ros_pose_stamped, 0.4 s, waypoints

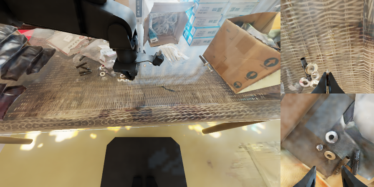R 492 -438 173, 8 16 -98, 82 -58 -3, 35. L 451 60 55, -3 -4 -100, -99 13 3, 3. Base. Camera 219 26 332, 50 0 -86, 0 -100 0
right_pose: {position: {x: 0.4916, y: -0.4381, z: 0.1734}, orientation: {x: -0.885, y: -0.457, z: -0.075, w: 0.054}}
right_gripper: {position: 0.0351}
left_pose: {position: {x: 0.4505, y: 0.0599, z: 0.0546}, orientation: {x: 0.658, y: -0.752, z: 0.006, w: 0.026}}
left_gripper: {position: 0.0029}
base: {forward: 0.0000, left: 0.0000, turn_left: 0.000}

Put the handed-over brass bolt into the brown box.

right_pose: {position: {x: 0.4929, y: -0.3971, z: 0.2198}, orientation: {x: -0.868, y: -0.468, z: -0.134, w: 0.095}}
right_gripper: {position: 0.0353}
left_pose: {position: {x: 0.4497, y: 0.0408, z: 0.0980}, orientation: {x: 0.646, y: -0.747, z: 0.096, w: 0.124}}
left_gripper: {position: 0.0000}
